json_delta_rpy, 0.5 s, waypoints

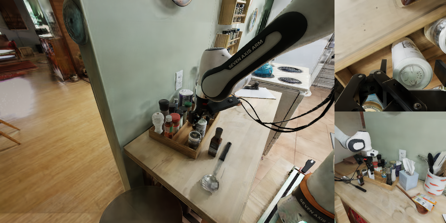R 435 46 94, 1 0 -100, 13 99 0, 73. Camera 105 481 533, 67 -48 -57, -58 -81 0

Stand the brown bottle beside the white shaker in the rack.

{"arm": {"position": {"x": -73.0, "y": 5.2, "z": 89.5}, "rotation": {"roll": 0.2, "pitch": 0.7, "yaw": 15.5}, "grip": 0.82}}
